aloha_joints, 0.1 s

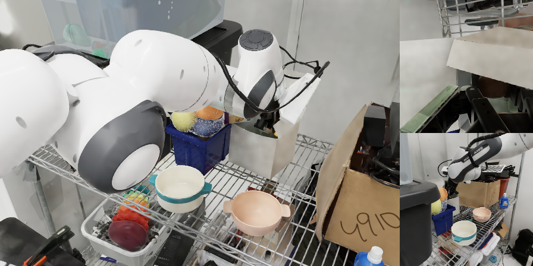R joints -13 74 17 -48 -17 151 -89, 910 -62 133, 52 3 -85, -85 4 -52, 39. Camera 84 -394 672, 68 48 -55, 58 -81 0
[-0.233, 1.284, 0.305, -0.837, -0.303, 2.641, -1.549, 0.44]

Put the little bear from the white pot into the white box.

[-0.211, 1.346, 0.291, -0.757, -0.306, 2.670, -1.540, 0.01]
